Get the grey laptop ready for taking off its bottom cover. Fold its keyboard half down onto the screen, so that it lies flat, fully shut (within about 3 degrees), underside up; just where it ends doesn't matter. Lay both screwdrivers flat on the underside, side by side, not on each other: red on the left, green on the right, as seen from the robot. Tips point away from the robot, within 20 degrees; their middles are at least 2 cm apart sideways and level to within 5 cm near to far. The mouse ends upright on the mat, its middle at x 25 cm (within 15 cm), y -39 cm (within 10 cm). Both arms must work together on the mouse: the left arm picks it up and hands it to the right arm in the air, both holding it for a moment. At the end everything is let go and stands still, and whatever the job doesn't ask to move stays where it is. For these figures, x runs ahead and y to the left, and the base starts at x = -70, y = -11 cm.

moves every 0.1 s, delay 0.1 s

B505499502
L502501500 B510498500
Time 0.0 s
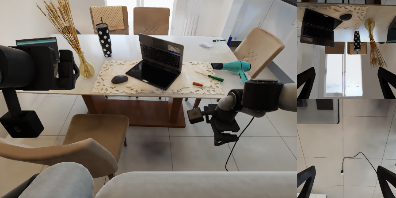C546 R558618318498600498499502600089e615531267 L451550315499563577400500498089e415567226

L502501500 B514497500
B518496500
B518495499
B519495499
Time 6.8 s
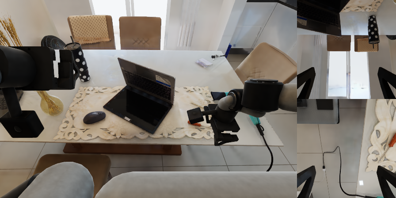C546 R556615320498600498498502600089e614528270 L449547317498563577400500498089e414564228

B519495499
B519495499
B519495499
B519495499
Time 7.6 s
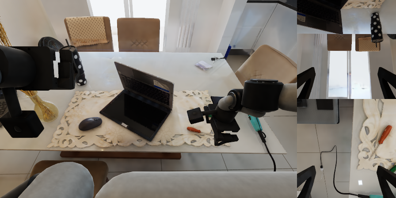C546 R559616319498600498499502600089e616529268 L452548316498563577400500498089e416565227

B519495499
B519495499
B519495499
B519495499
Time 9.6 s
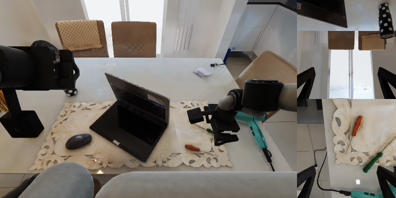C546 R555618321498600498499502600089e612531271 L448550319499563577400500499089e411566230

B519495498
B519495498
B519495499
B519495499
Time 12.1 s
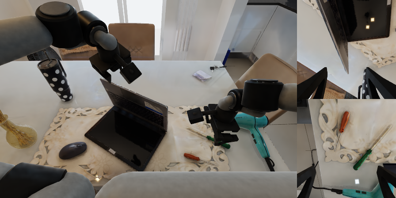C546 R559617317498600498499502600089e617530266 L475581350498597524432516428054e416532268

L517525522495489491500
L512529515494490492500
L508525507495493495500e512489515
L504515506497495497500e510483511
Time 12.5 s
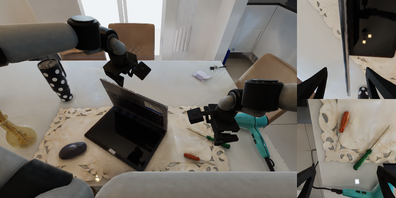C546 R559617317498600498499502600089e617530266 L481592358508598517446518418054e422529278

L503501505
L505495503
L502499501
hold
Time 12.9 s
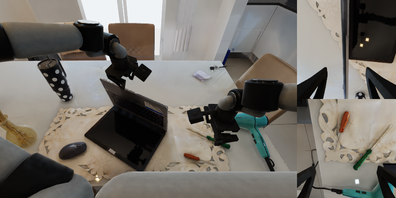C546 R559617317498600498499502600089e617530266 L482594359509599515449517416054e424525280

hold
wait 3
L501505500
L502510500
L505522499500500499500
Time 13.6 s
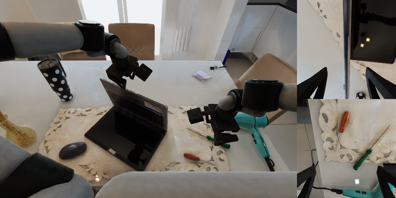C546 R559617317498600498499502600089e617530266 L482594359509598516449518416054e424525281

L506533499e508498511
L504536499499500499500e510496513
L503531498
L501518496504501498500
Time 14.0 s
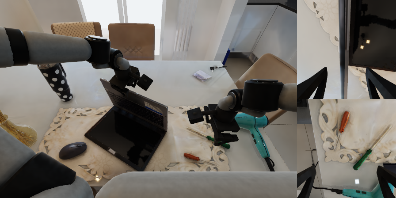C546 R559617317498600498499502600089e617530266 L484606360510598516451519415054e426525284

L495517489506501497500
L487518479507500495500e481503480
L482516475509499494500e475506471
L482513473509500495500
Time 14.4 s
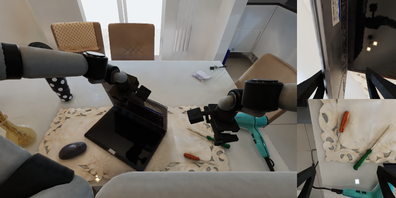C546 R559617317498600498499502600089e617530266 L482613354516596525451529418055e422528279

L482515473509499494500
L482521472508498494500
L483525471508498494500
L485528473509499493500
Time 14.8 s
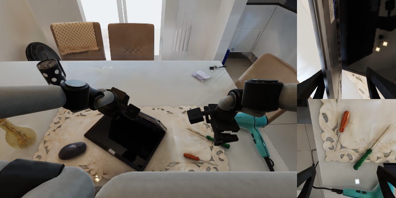C546 R559617317498600498499502600089e617530266 L475619344521590538453544423055e412539262

L484535470508499492500
L485540470506499493500
L488538474506499494500
L489536481505499496500
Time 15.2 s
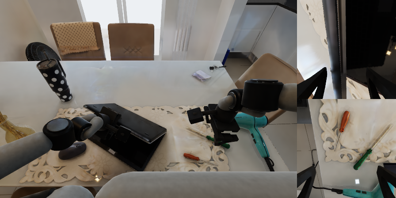C546 R559617317498600498499502600089e617530266 L469631334529582549457557430055e409562239

L490532486504499497500
L494524492505500498500
L496521494505501498500
L496520496504501499500
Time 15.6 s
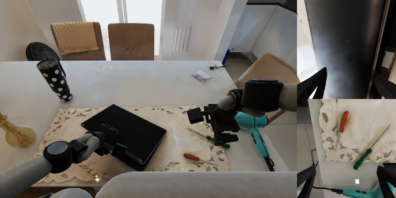C546 R559617317498600498499502600089e617530266 L466644328533578553462563432056e411566233

L497519497e498498511
L498516498503501500500e498496515
L497508505505500499500
L492498508507501501500
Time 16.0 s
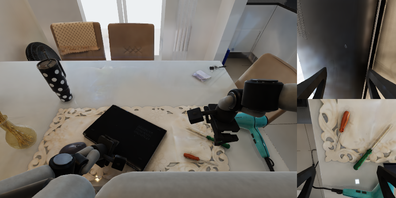C546 R559617317498600498499502600089e617530266 L466655322535578553463563432056e410564238

L491497502505500500500
L491498492e491458544
L491501485
L492499485
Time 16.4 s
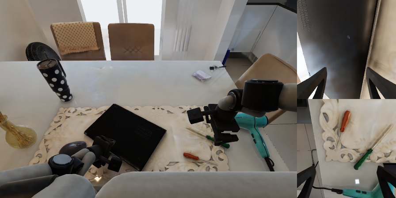C546 R559617317498600498499502600089e617530266 L462655322534574558463567436056e408557247

L494497491
L498498495e500495500
L500500497e499501495
L502500502
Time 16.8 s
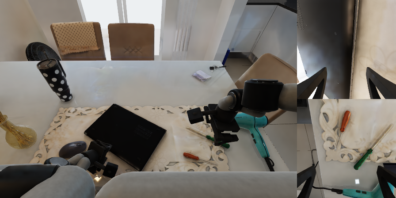C546 R559617317498600498499502600089e617530266 L459654318534575557463567435056e408550253

L502500501
L503500500
L502501499
L502501499
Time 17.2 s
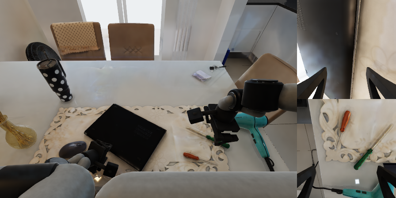C546 R559617317498600498499502600089e617530266 L460654318534574557463567436056e408550252

hold
hold
hold
R499504500500501500460 L500497500499499500500
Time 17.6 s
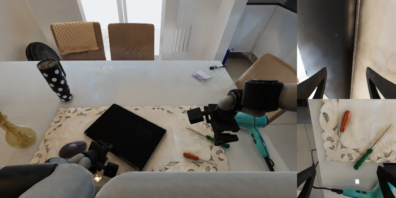C546 R559617317498600498499502600089e617530266 L460654318534575557462567436056e408550252

R497507499500502500460 L500493500498499499500
R494516499501505500467 L499483500495497497500
R491524498500507500487 L498476499493495496500
R488535496499511500500e490530521 L494472503492494494500
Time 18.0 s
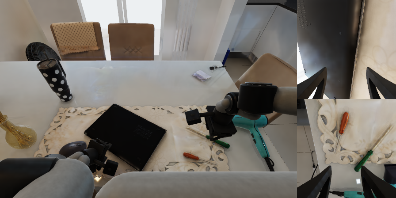C546 R558620316498600499504501600042e616534268 L460651318535577554466564431056e408545255

R484541495500513499500e488539522 L488474504492493492500e504465506
R482543495501512499500 L476483503492492489500e503474499
R480545492499512500500 L466490505491491487500
R485537495499511500500 L454494506490488484500
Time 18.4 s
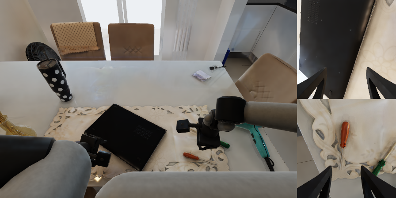C546 R553636315499600500521500598042e612549275 L455643317542578546481557420056e409533258

R487531494499509500500 L450497501488486481500
R491521495500506500500 L442501500485485479500
R495514497500504500500e495511502 L441500500484485476500
R498506498e497500504 L443501501485484477500
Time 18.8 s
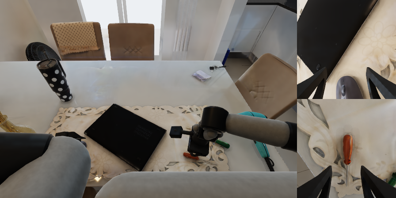C546 R548647313499600500532501595042e608564275 L434641318556572540511541410056e409534256

R500501504 L447503498485485477500
R499499503 L456503497487487479500
R498500500 L460503498489488482500
L470503499492490485500
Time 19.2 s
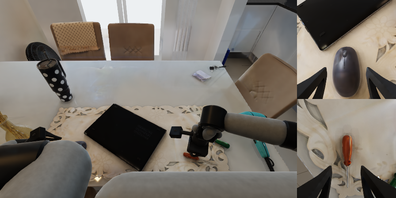C546 R549647314500600500534500594042e607564276 L413640318569562538537515408056e408548251

L474503500493491488500
Re499493505 L484503500495494492500
Re499492505 L489500502497495495500
R501499503 L494498504499497497500
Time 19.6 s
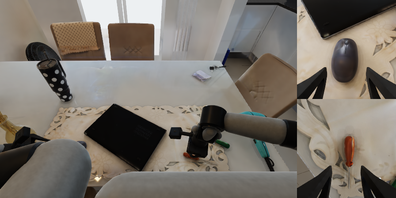C546 R548648313499600499533501594042e607563277 L405642316575555538545500411056e409559247

L495498504
L498499503
L497500501
L497500501
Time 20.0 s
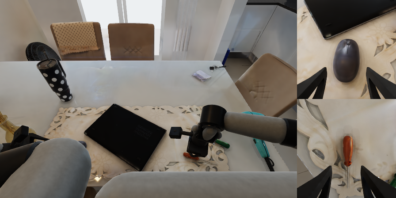C546 R548647314500600500533500594042e607562277 L404641317575554539546499411056e409560247

L497499502
L498499502
L499499501
hold
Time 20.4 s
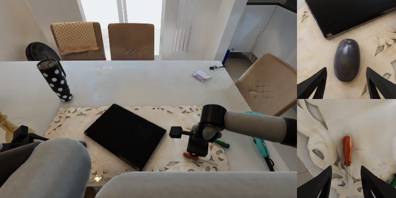C546 R548647314500600500534500594042e607562277 L404641317575554539547499412056e409560247

hold
hold
R499506500
R499510500
R499519500
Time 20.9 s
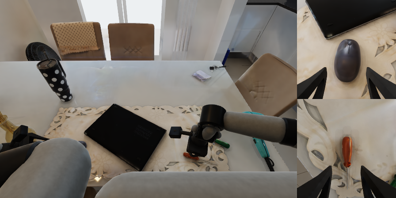C546 R548648314500600500534500594042e607563277 L404641317575553540547499412056e409560247

R500527501500499500500
R500529499e493509503
R499525498
R498518499
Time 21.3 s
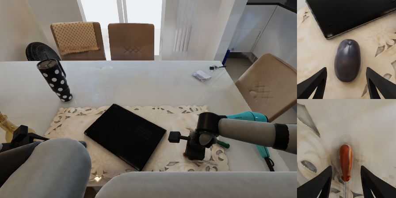C546 R549658315500600500533500594042e604566278 L404641317575553540547499412056e409560247

R498514500
R499508500
R500503500
hold
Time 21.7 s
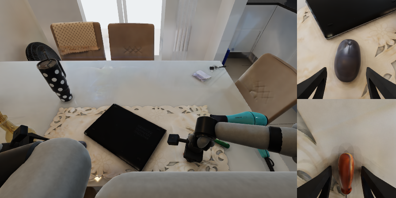C546 R548663315499600500533500594042e603568278 L404641317575553540547499412056e409560247

hold
R500501499500500500460
R500501499500500500460
R499501499500500500473
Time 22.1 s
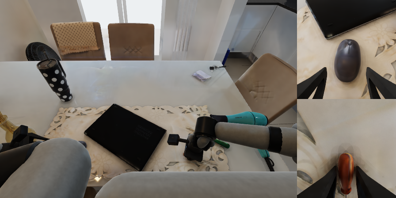C546 R548663315500600500533500594023e603568278 L404641317575553540547499412056e409560247

R499501499499500500482
R499500499499500500482
R500500499500500500482
R499496500500499500490
R498492500500497501490
R497481499499494500490
R495469503500491500490
